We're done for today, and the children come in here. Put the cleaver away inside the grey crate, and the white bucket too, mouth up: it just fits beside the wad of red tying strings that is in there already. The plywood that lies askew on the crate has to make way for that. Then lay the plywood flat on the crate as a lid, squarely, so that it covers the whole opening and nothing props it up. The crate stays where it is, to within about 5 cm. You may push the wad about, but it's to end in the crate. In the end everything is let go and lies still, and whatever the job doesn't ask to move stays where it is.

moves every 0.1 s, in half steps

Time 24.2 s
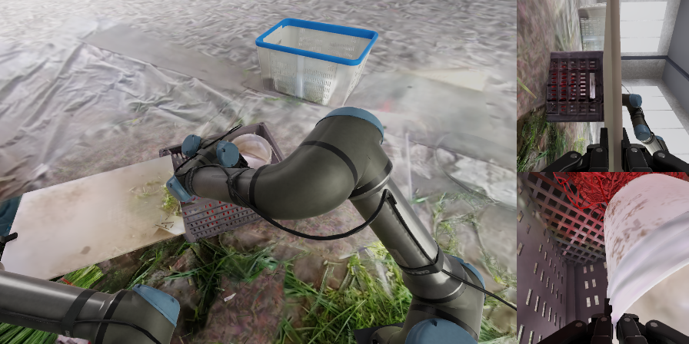C550 R485695412555579526479482596005 L297677338584500554500400500014

R498504500492500511495
R498502498495500505535
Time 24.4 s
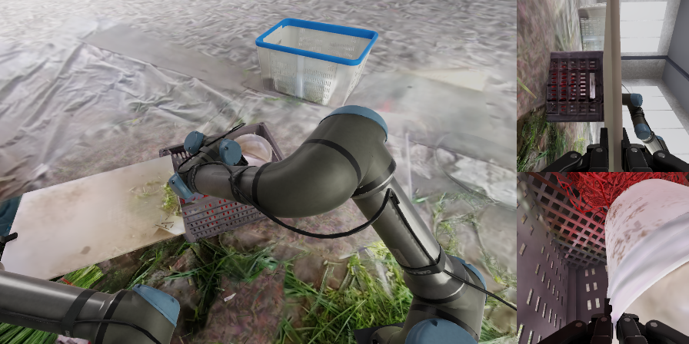C550 R485695412552582525480484597005 L297677338584500554500400500014

R498502498498500502535
R500502498498500500535
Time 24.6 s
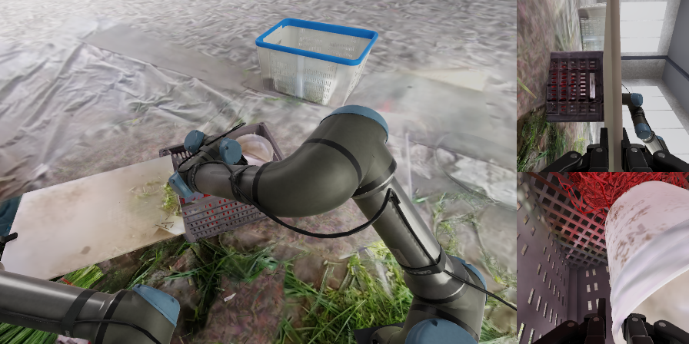C550 R485695412552582524480484597024 L297677338584500554500400500014

R500504500500500500523
R502502500500500500510
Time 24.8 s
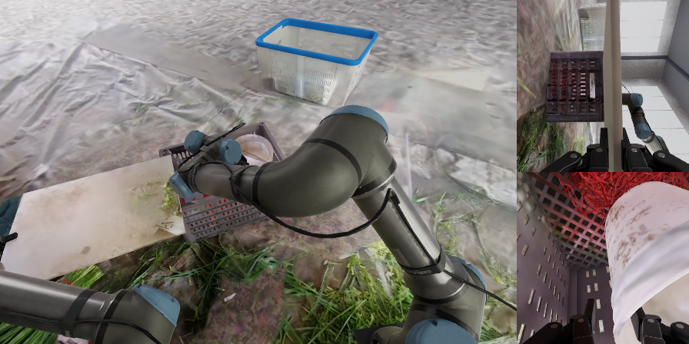C550 R485695412552582524480484597041 L297677338584500554500400500014

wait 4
R500482500
R500466500
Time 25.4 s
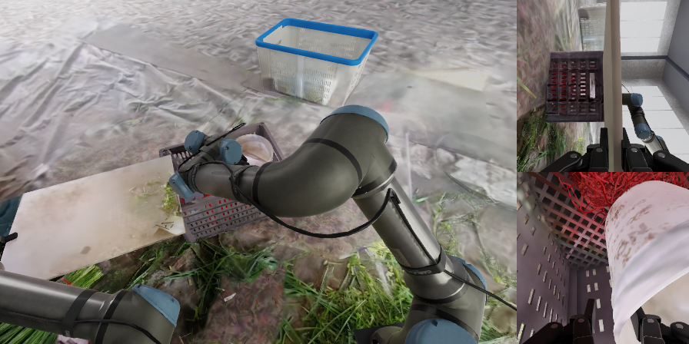C550 R485694412552582524480484597040 L297677338584500554500400500014

R500424500
R498394500
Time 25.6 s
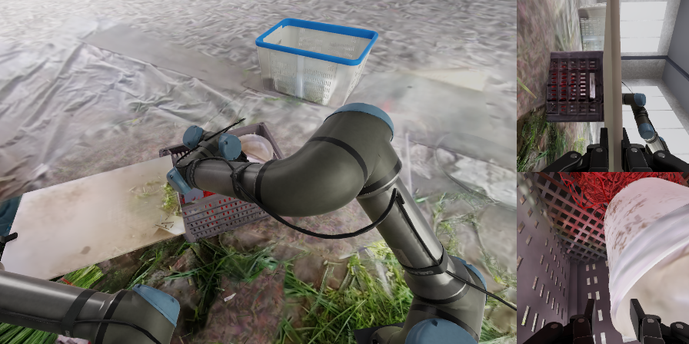C550 R485688412552582524480485597040 L297677338584500554500400500014

R494368499499504504500
R490364496499506506500
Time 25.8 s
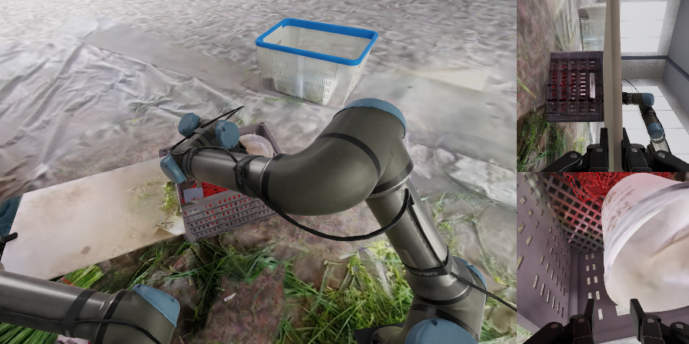C550 R485676411552582523481485597040 L297677338584500554500400500014

R474390485495520519513
R461420477491530529513
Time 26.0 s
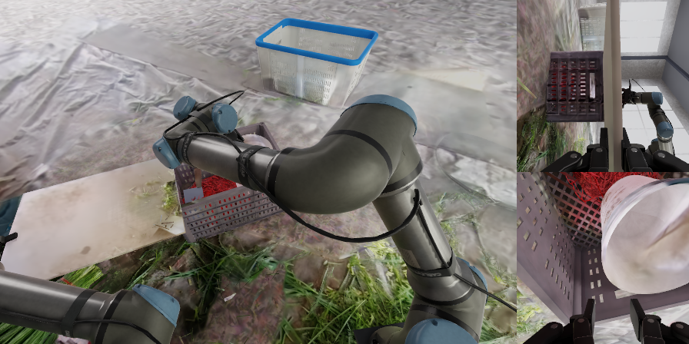C550 R482666410548586518488486598046 L297677338584500554500400500014

R445460468486542542513
R441480465484544544500
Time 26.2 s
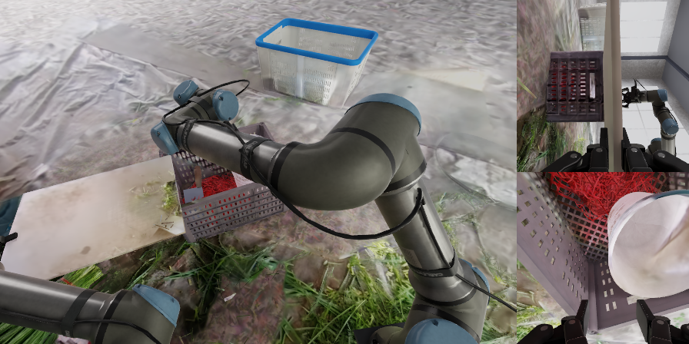C550 R477663407538592509503490599053 L297677338584500554500400500014

R438494463483548548500
R438494463485548548500
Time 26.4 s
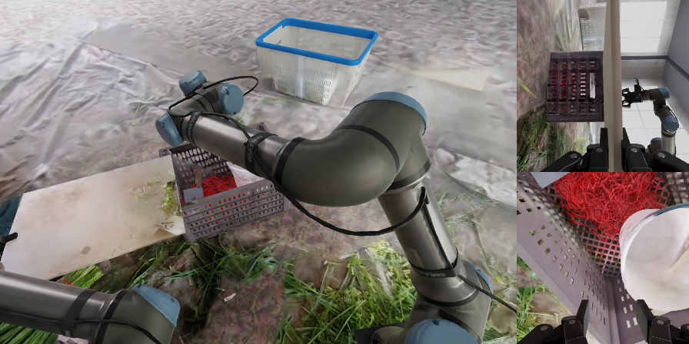C550 R472663404524597499519497598053 L297677338584500554500400500014

R438496463485550548500
R438496463484548546500
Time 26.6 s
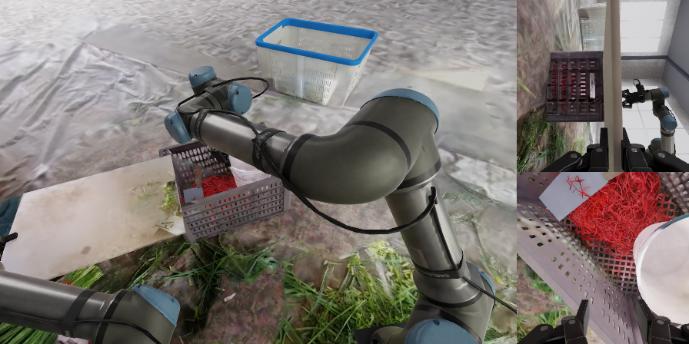C550 R466663400508599491535505594053 L297677338584500554500400500014

R437494465484548546500
R437494465484548546500
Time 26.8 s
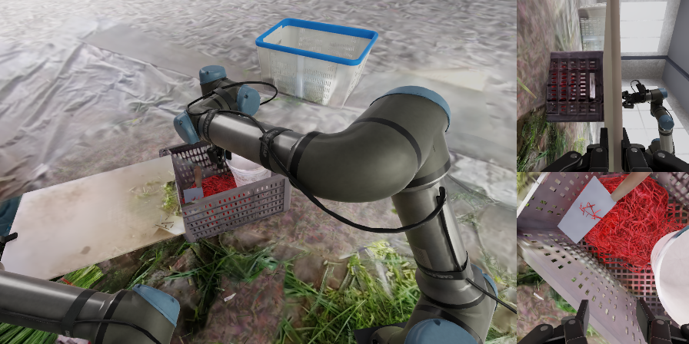C550 R460663397492599486547516587053 L297677338584500554500400500014

R437492465485550548500
R437494465483548548500
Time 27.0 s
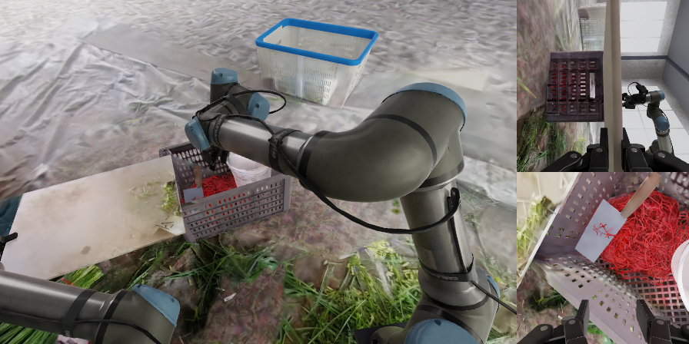C550 R454663394475595484557528577053 L297677338584500554500400500014

R437492465484548546500
R437492467484548546500
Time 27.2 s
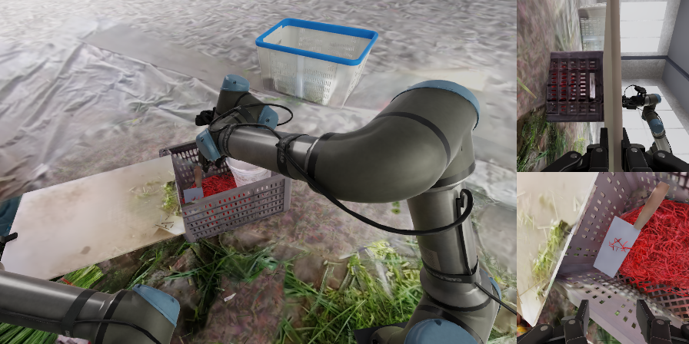C550 R448663390458590484563541566053 L297677338584500554500400500014

R437492465484548546500
R439492465485548548500
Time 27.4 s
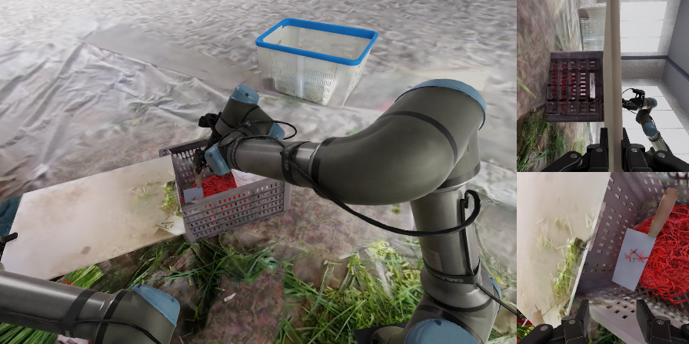C550 R444662388447584487565550557053 L297677338584500554500400500014

R439492465483548548500
R437492465484548546500
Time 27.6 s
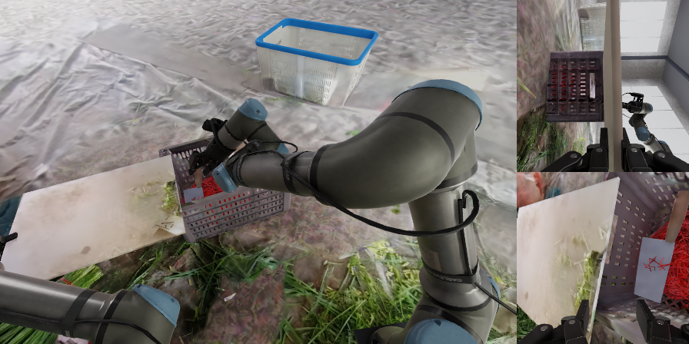C550 R437661385430571494563566541053 L297677338584500554500400500014

R439504467484544542500
R438512469485542540500
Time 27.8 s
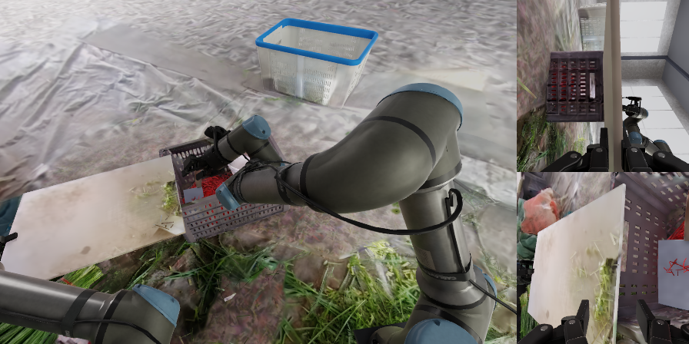C550 R432661382423563500560573532053 L297677338584500554500400500014

R447538480489528529500
R451560489493518517500
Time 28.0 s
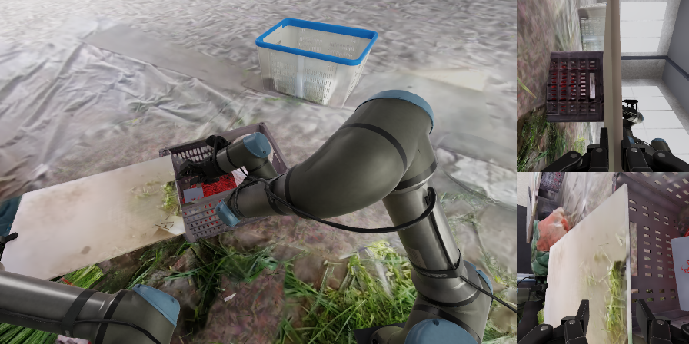C550 R427663380416554507554581522053 L297677338584500554500400500014

R464564498499506504500
R472550499
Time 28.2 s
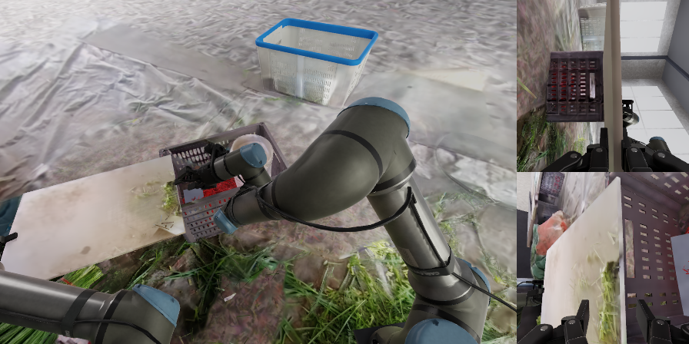C550 R423671380415553509553582520053 L297677338584500554500400500014

R486526500
R492512499
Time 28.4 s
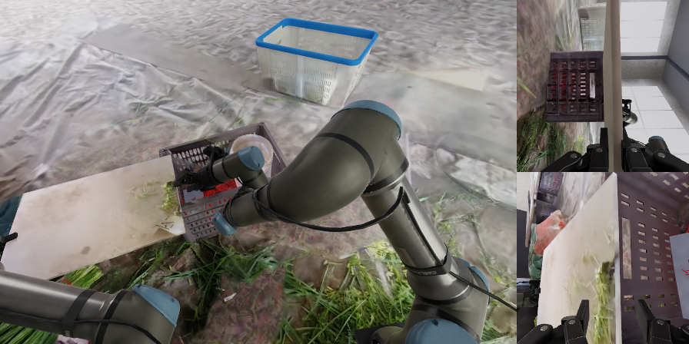C550 R422673380415553509553582520053 L297677338584500554500400500014

hold
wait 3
R486508502
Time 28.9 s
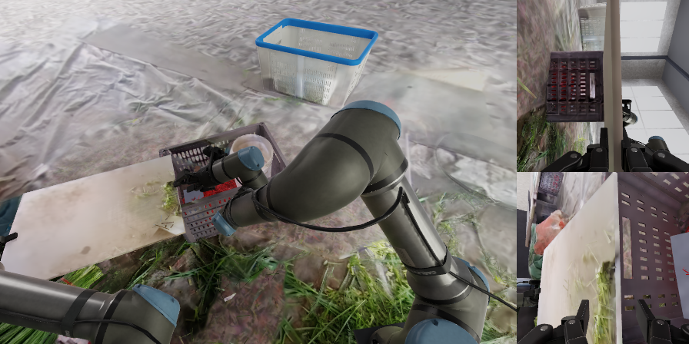C550 R422673380415553509553582520053 L297677338584500554500400500014

R473516503
R457526503
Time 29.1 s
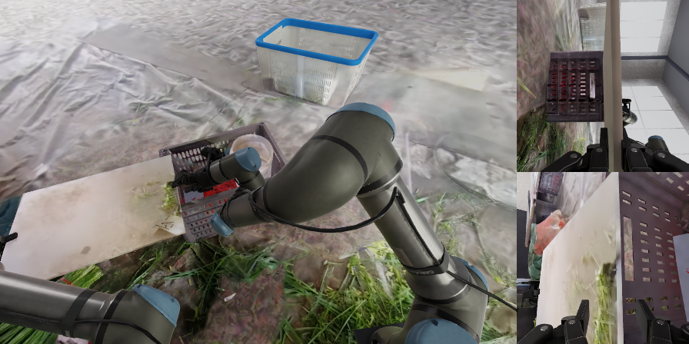C550 R419675380415553509553582520053 L297677338584500554500400500014

R453528502
R451528502
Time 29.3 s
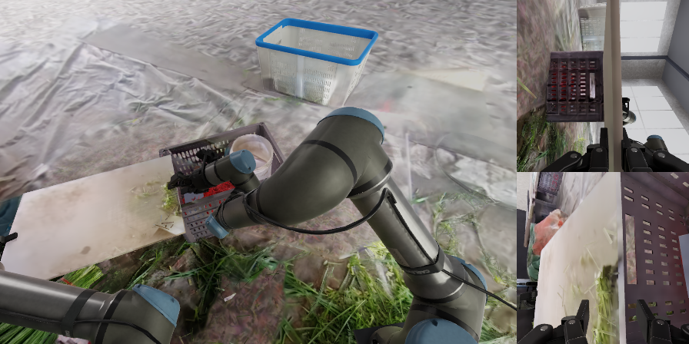C550 R414677380415553509553582520053 L297677338584500554500400500014

R455526504
R471506503
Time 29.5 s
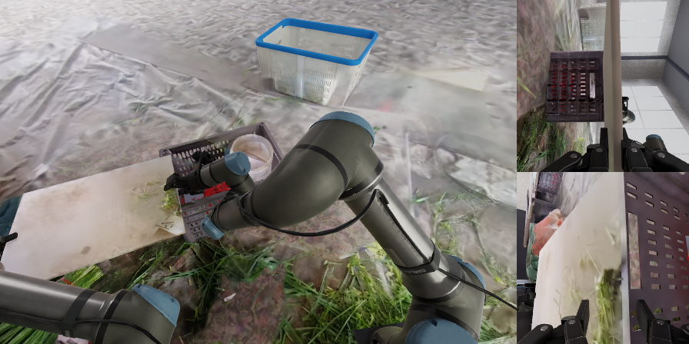C550 R411679381415552509553582520053 L297677338584500554500400500014

R486484502
R498458500
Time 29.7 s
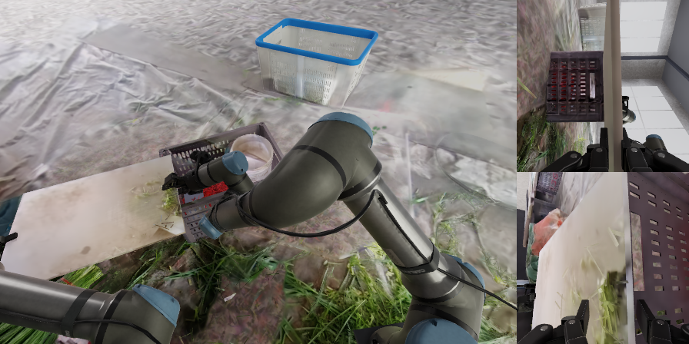C550 R409678381416553509553582520053 L297677338584500554500400500014

R498442500
R513440506 L511500508
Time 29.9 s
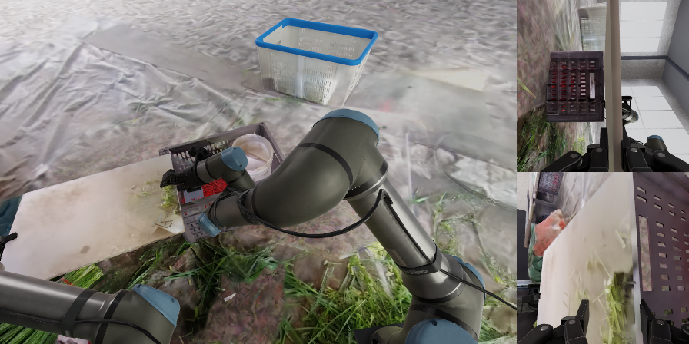C550 R409673381416553509554582520053 L297677338584500554500400500014

R524444514 L524498514
R559464535 L559490535
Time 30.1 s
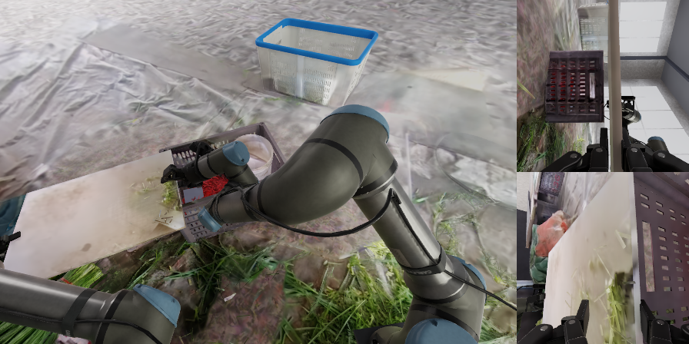C550 R412669383416553509554582520053 L300677340584500554499400500014

R585480549 L585482549
R613494563 L610480566
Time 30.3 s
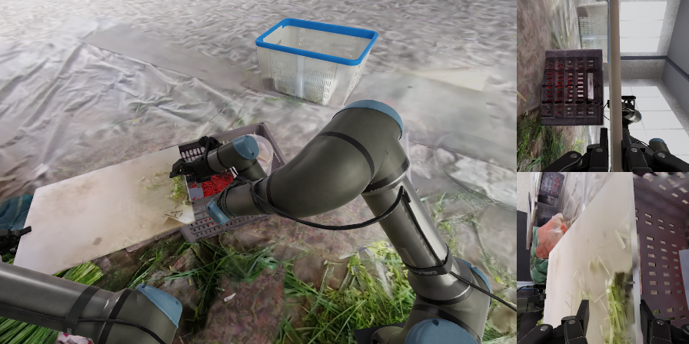C550 R421668388416553509554582520053 L309676345584500554500400500014

R618494566 L616480569
R622494568 L621480572
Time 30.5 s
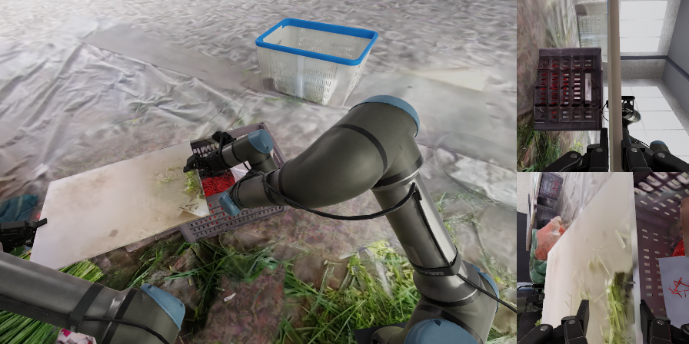C550 R429668392416553509554582520053 L317675350584500554500400500014

R622492570 L622478570
R622494570 L622482570
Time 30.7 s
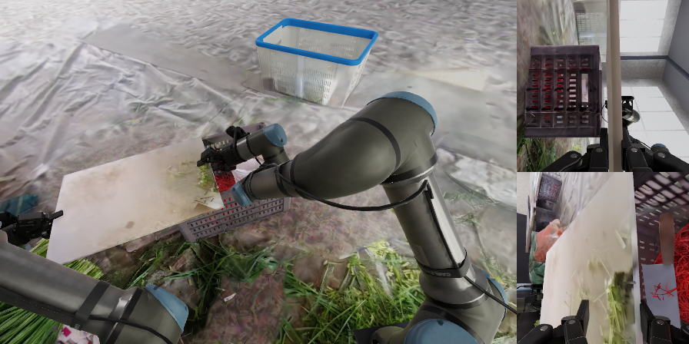C550 R443668400416553509554582520053 L331673358584500554500400500014

R622494568 L622486570
R622494568 L622492570
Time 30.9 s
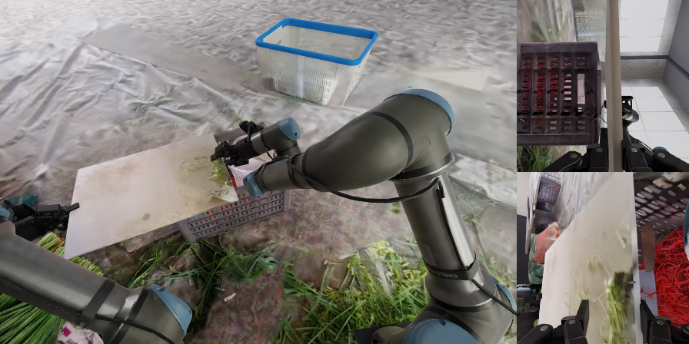C550 R454668407416553509554582520053 L342672364584500554500400500014

R622494568 L622494570
R622492570 L622496570
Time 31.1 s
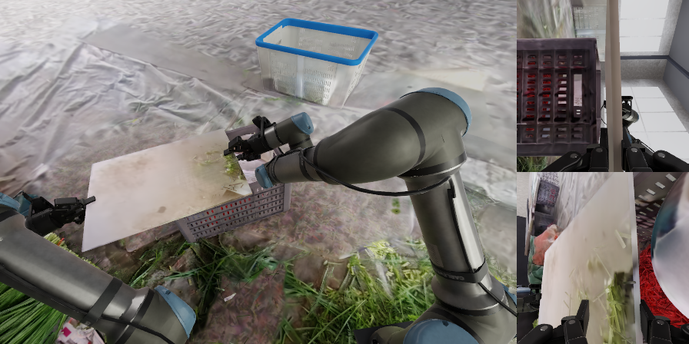C550 R466668413416553509554582520053 L353672371584500554500400500014

R622492570 L621496572
R622494570 L621496572
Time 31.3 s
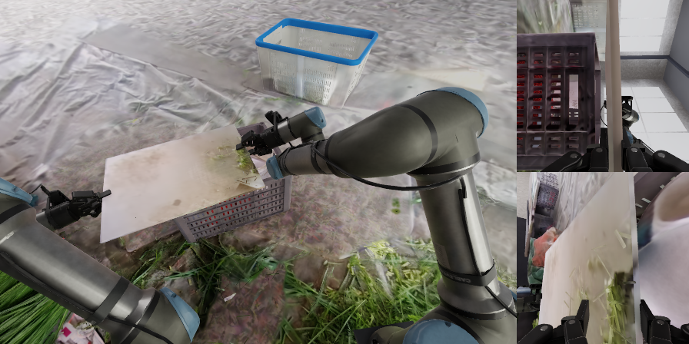C550 R477668420416553509553582520053 L364672377584500554500400500014

R622496570 L621496572
R620498568 L620496570
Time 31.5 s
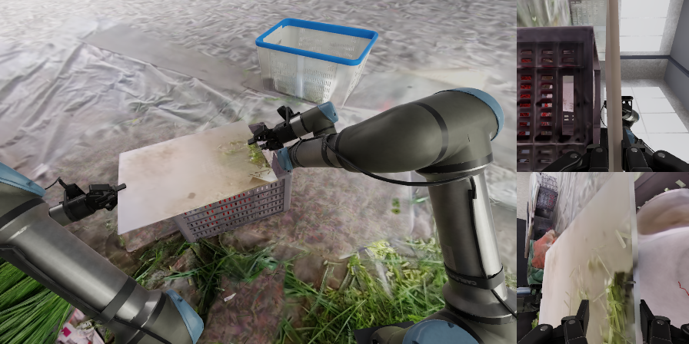C550 R488668426416553509553582520053 L376672384584500554500400500014

R622498570 L622498570
R611498564 L611498564
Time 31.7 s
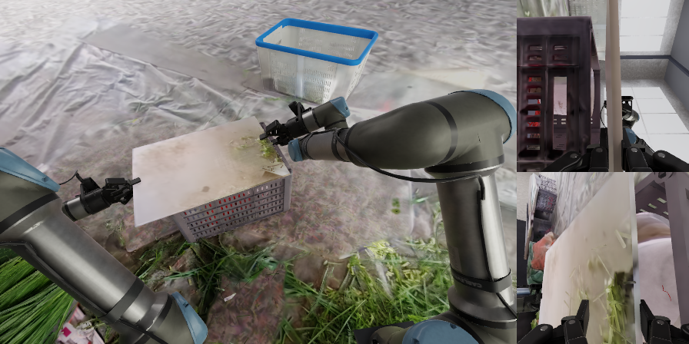C550 R499668432416553509553582520053 L387672390584500554500400500014

R601500558 L601498558
R568512538 L568496538
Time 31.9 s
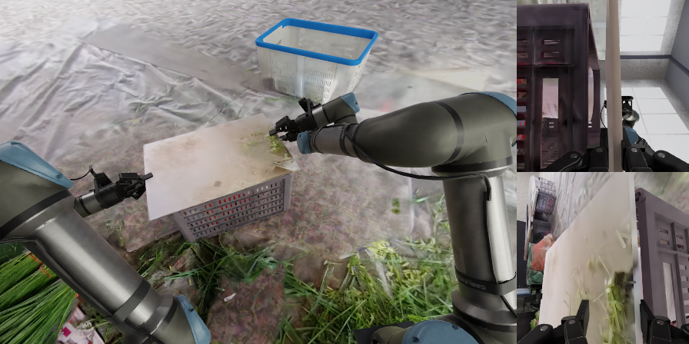C550 R508668437416553509553582520053 L395672395584500554500400500014

R544524524 L544496526
R517536509 L516496511
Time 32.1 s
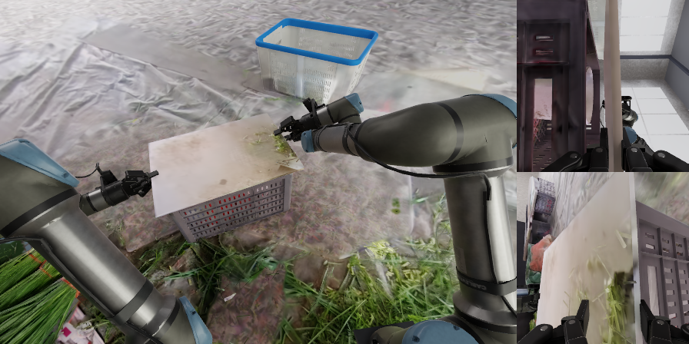C550 R510670439416553509553582520053 L398672397584500554500400500014

R508538503 L507496505
R500538500
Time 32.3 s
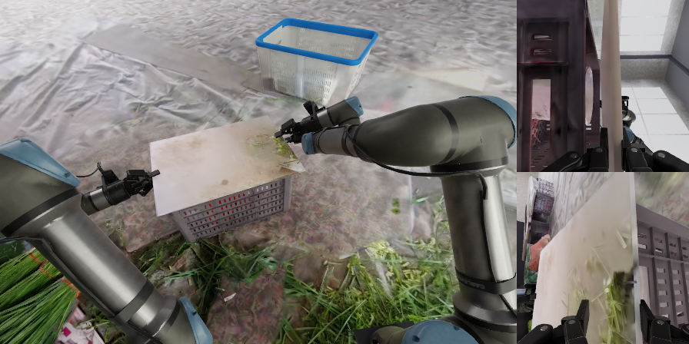C550 R511674440415553509553582520053 L399672397584500554500400500014

R500534500
R510526502 L492504497
